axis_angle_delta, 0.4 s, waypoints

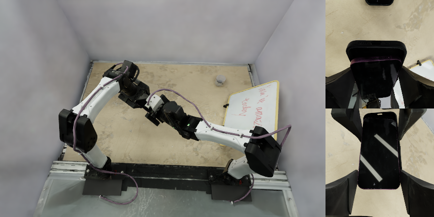R 275 64 185, 65 66 -38, 76 -58 29, 72. L 336 132 171, 27 -21 -94, 77 -54 34, 75. Camera -126 7 910, 49 3 -87, 4 -100 -1

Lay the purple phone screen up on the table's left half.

right position: -0.7 -0.3 0.9; rotation: 0.90 -0.38 0.20 1.0; gripper: 3.1
left position: -0.1 0.2 -0.3; rotation: 0.70 0.70 0.13 1.2; gripper: 3.4
